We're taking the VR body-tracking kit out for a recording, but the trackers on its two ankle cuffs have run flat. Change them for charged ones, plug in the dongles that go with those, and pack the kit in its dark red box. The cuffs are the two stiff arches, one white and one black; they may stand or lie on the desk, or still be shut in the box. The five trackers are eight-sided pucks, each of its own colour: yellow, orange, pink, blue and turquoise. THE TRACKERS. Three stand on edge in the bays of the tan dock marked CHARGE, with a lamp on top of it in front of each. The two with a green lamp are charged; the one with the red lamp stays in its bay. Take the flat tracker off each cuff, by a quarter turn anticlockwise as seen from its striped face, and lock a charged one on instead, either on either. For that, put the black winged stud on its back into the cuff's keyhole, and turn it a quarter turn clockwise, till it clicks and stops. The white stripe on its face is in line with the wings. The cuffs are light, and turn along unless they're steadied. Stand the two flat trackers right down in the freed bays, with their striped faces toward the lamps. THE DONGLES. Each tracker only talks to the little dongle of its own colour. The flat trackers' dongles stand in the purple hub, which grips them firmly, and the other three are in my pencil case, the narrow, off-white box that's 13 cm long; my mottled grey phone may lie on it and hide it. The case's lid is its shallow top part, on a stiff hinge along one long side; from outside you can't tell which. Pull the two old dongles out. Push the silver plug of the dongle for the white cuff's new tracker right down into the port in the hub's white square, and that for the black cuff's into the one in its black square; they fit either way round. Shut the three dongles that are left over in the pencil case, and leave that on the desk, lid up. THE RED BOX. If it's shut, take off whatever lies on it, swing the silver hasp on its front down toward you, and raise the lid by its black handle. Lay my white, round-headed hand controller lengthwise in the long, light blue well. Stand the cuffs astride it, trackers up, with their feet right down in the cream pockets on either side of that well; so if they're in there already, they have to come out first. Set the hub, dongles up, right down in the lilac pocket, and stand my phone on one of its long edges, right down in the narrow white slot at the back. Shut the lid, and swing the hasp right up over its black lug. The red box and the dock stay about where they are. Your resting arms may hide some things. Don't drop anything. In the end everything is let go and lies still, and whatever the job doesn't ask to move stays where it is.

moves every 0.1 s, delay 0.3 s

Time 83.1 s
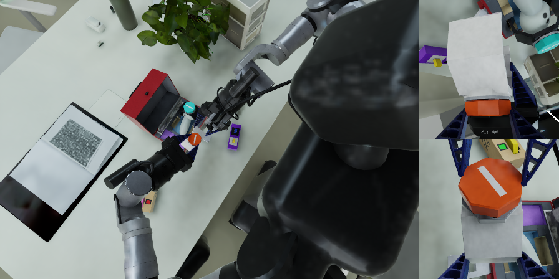C574 R496704312442568455421467552048e587627376 L493691301546561565443465574044e482634196

R494493502511490503490 L499499500503509512490
R497496500506494501490 L499499500502505507490e501501500
R499498498 Le502503499
R500500498
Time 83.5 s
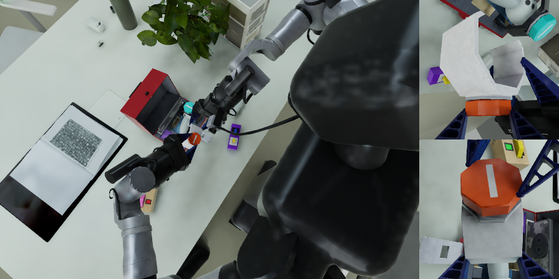C574 R492701315444572459417450525048e582622377 L493691301542566562469446578044e481633197

hold
R499499498
R499499498
hold
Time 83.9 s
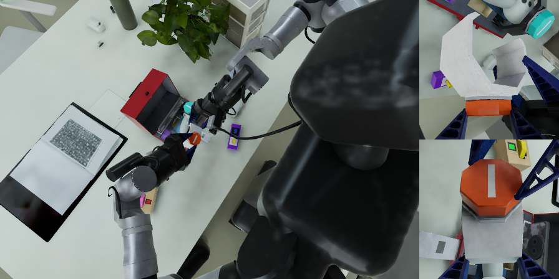C574 R491701315445573460417449523048e580620377 L493691301542566562471445578044e481633197

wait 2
L499500500500500500518
L499500500500500500518
L500499500500499500515
R500501503 L502498501
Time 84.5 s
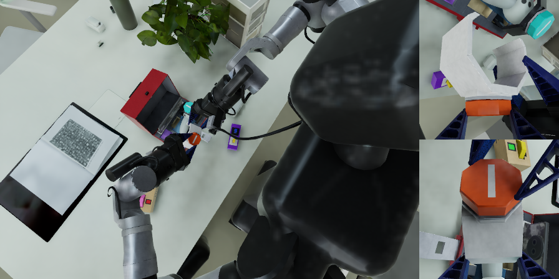C574 R491700315445573459417449522048e580620377 L493691301542566562472445578045e481633197

R500501503
R500501503
R500501503
R501501502
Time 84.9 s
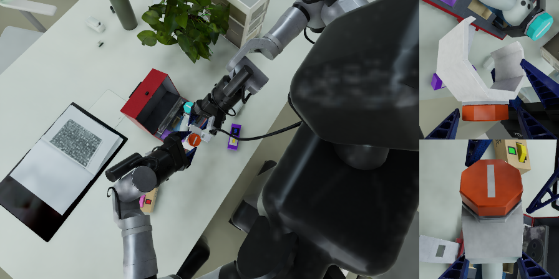C574 R491700314445572459417449522048e580620377 L492691301541567562471445578060e481633197

hold
hold
hold
hold
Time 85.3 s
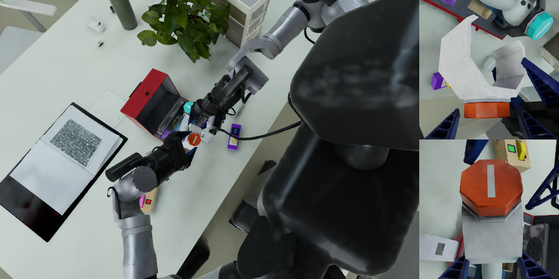C574 R491700315445573459417449522048e580620377 L492691301541567562471445578060e481632196

L495493493
L490485486
R499501500498508499490 L482486475
R498502501497515497490 L479489468
R496502499493526495490 L481496473
R494503501490536494490 L486500481
R495504499488539496490 L493501490
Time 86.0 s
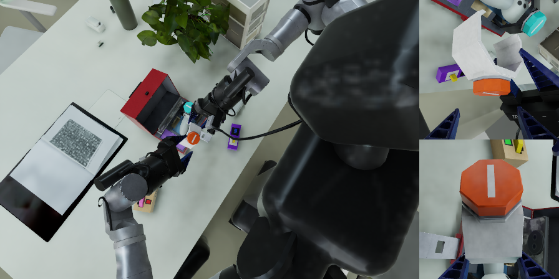C574 R491701316443573463418451530048e581624375 L488686294542566562471444578060e481629192

R494503500489540498490 L496500496
R495504500488540500490e503549457
R494504500487539503490e504546452
R496507502486539505490
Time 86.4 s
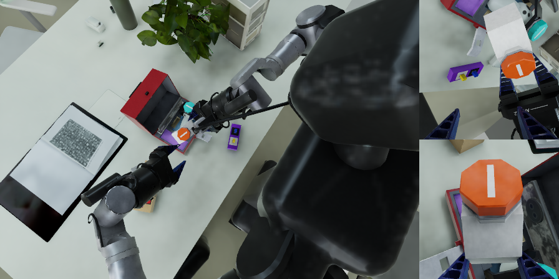C574 R489703317435574487443463574048e583640366 L484685287541566562471445578060e482626188

R496506503487539507490
R497508503487538509490
R497508502487537512490
R499519501490528509490
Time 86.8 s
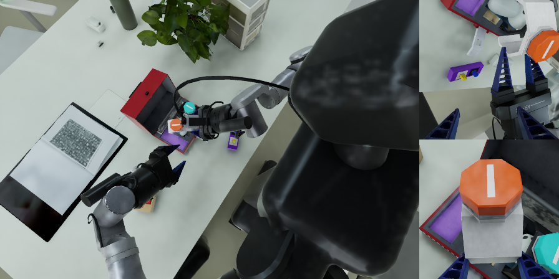C574 R487705319430570514498479598048e584657347 L483685287542566562471445578060e482626187

R500527500493519505490
R501525501497509502490e496501494
R500520500e494498506
R498509501
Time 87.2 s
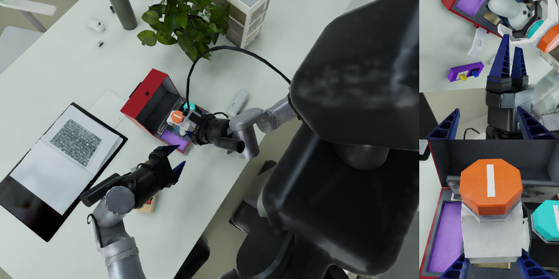C574 R485709320432564536545499589048e585665330 L483685287541566562471445578060e482626187

R499502500
hold
hold
R498499499
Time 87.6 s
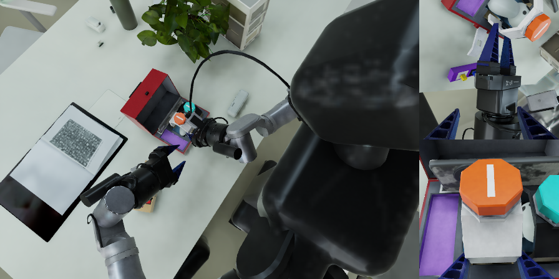C574 R486716320433564538550500587048e585665329 L483685287541566562471445578060e482626187

R498499499
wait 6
R501502500501500501490
R501505499502501503490
R502509499
R503510499e496498505
R502508501e494497508
R501509500
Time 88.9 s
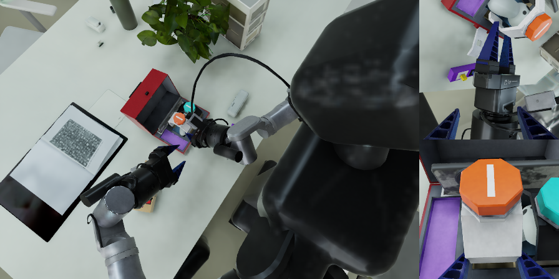C574 R485717319431561539550500587048e585665329 L483685287541566562471445578060e482626187

R501508500
R500507501
R500505500
R501504500e495497506
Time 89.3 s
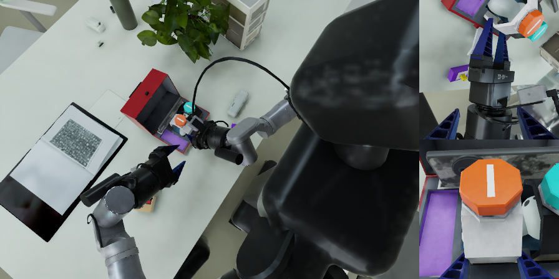C574 R485720319432561539550500586048e583665330 L483685287541566562471445578060e482626187

R501502500e495497506
hold
hold
hold
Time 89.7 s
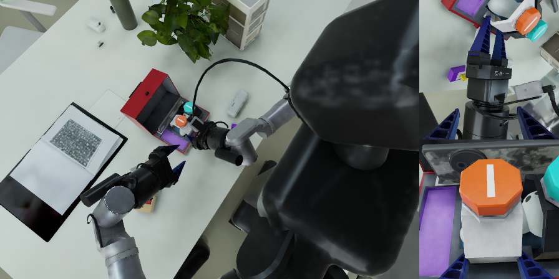C574 R485722319432561540550500586048e582664331 L483685287541566562471445578060e482626187

R501501500501500500514
R501501500501500500508
R501501500500500499505
hold
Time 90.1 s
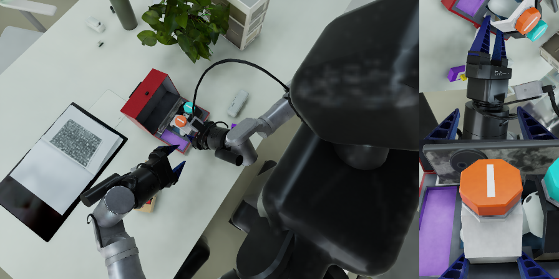C574 R485722319431561540550500586048e582664331 L483685287541566562471445578060e482626187

R499499501
hold
hold
hold
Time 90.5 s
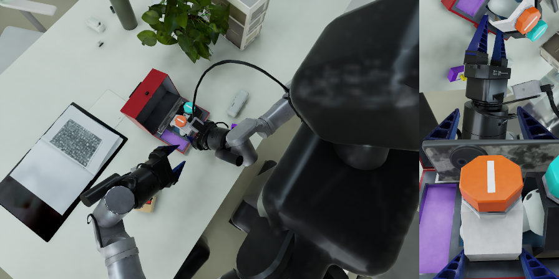C574 R486722319432562540550500587055e583664331 L483685287541566562471445578060e482626188

hold
R507494496
R514487492
R526484502491507498507 L507505507503507506500
R535483515482516496507 L513510514507514512500
R537482528475523495500 L525516525513524520500
R539485532471526494500e523497514 L532522533517531527500
R539487539471528494500 L537523537518534528500
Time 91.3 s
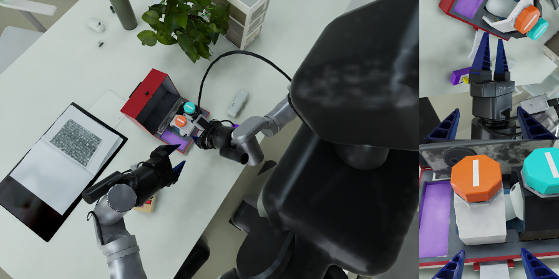C574 R495716321439569539560508580061e588664333 L486687290542567561484439578060e482629191

R538490538472528494500 L536523536518535528500
R539493539472528493500 L536523536518535529500
R539495540472528493500 L536523536518534529500
R540496541472529493500 L537523536519534529500e511521534
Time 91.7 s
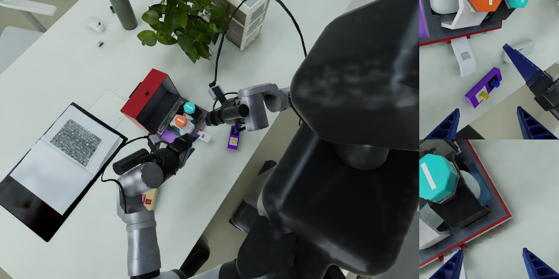C574 R510712332458587526584526548061e596663338 L496696302541570558540429557060e482636200

R541499541472529493500e520487522 L536523536518534529500e513520535
R541503541472529493500e521483527 L536524535517534528500
R541505541472528492500 L536524535518534528500
R536511534474526492500 L532524531515529525500
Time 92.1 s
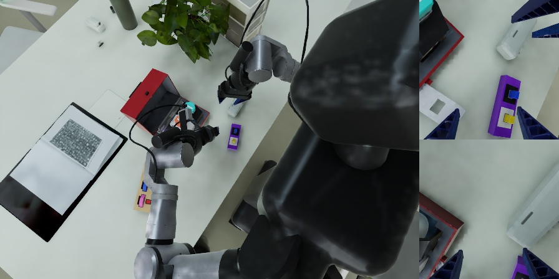C574 R525710347475597498597525499061e602661342 L510706318538573557587451505060e484644215

R531515529477523493500e510485519 L528523528512524521500
R516515514487513497500e510487516 L518518520507513511500
R505516504497504498500 L511515512502503502500
R501511495 L503508506
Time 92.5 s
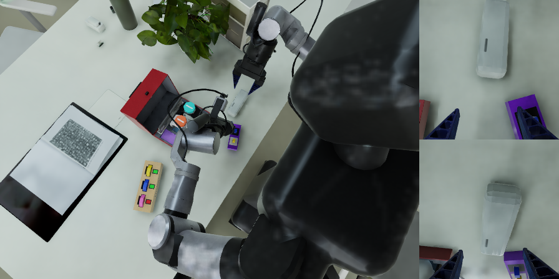C574 R541714362478591465588503453061e608656351 L524717333534575557588497452060e489649230

R500504498 L502502502
hold
hold
hold
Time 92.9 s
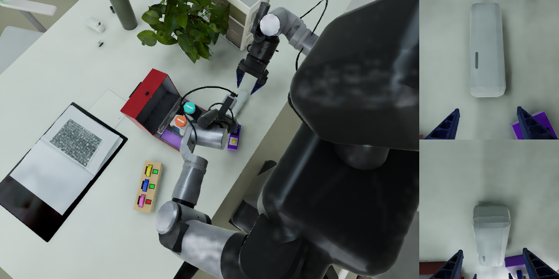C574 R543718363479591463586500450061e610654353 L527721336534574558586500449060e492651235

L503506505
L505512509
L507516510
L507516511
L506513509
L504511507
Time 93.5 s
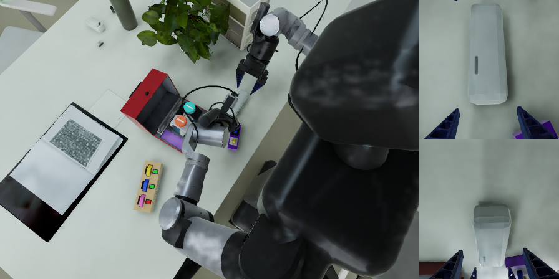C574 R543718363479591463586500450061e609654353 L528724339534574558586500449060e494652237

L502506504500501500460
L501502501500501500460
L499500501500500500460
L500500501500500500460
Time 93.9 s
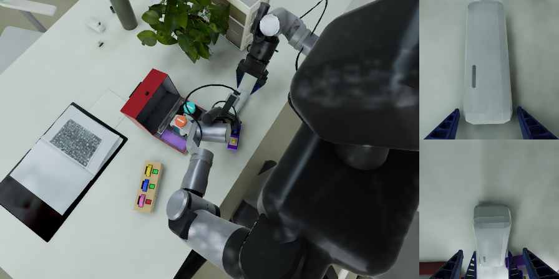C574 R543718363479591463586500450061e609654353 L530729342534574558586500449053e498653242

L500500500500500500460
L500500500500500500460
hold
R497507496
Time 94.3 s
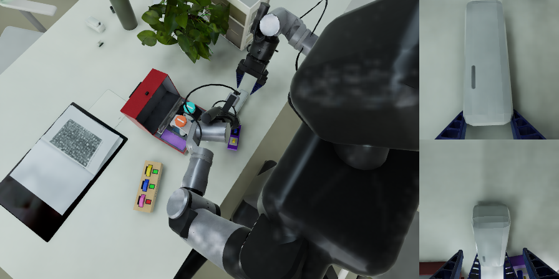C574 R543718363479591463586500450061e609654353 L530729343535574558586500449044e498653242

R494514492
R495515491
R497513494e502497503
R499507497500500500476e505494507
R503503500500500499476
R503501500500500499487
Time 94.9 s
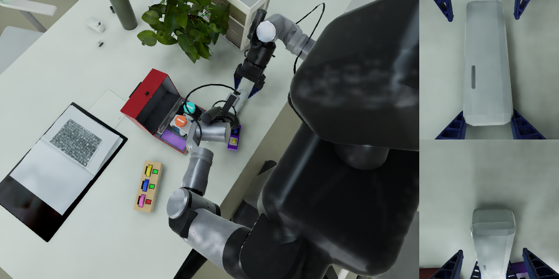C574 R540722360478591464586500450061e608655352 L530729343535574558586500449044e498653242

hold
hold
hold
hold
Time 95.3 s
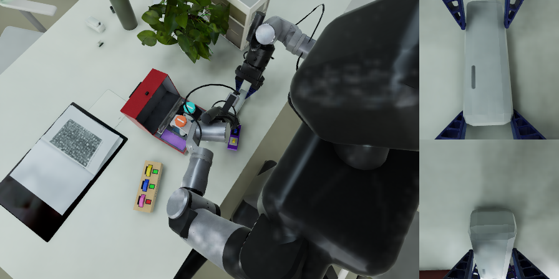C574 R540724359479591463587500450041e610654353 L530729343534574558586500449044e498653242

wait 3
R501500501502500502500
R501500501503500505500
R501499501505500508493
R501498501506501510493
R501497501509501514490
R501497501511501517491
R500497501506501510495
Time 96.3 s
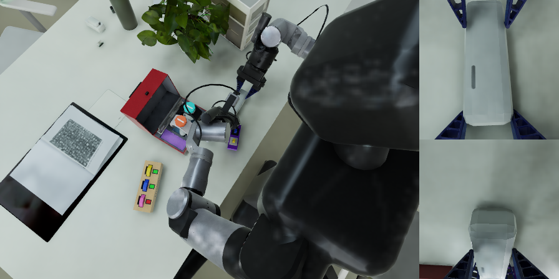C574 R540723359469590469586512451038e616654349 L530729343534574558586500449044e498653242

R499498502502501503500
R498498502
R498498502
R498498502
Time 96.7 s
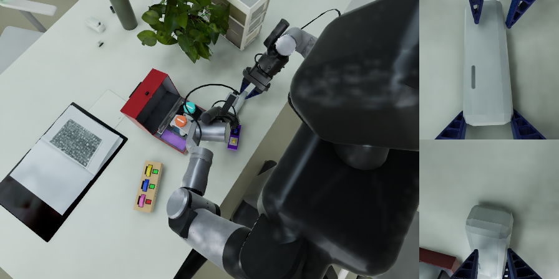C574 R541723359457587476583528452031e625655342 L530729343534574558586500449044e498653242

R497498502
R498498502
R498498502
R498498502500501501523
R498498502500501501523
R499500500497500496512
R499502498494500491500
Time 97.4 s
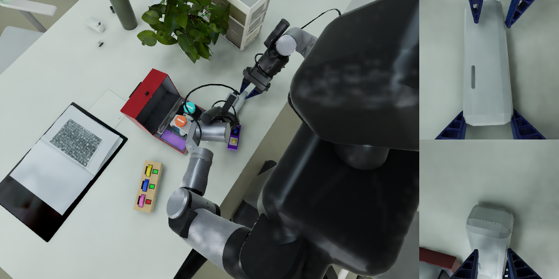C574 R541723359456587477583529452036e625655342 L530729343534574558586500449044e498653242

R499503500492499487500
R500504500490499484500
R499503501492500487500
R500503500495500491500
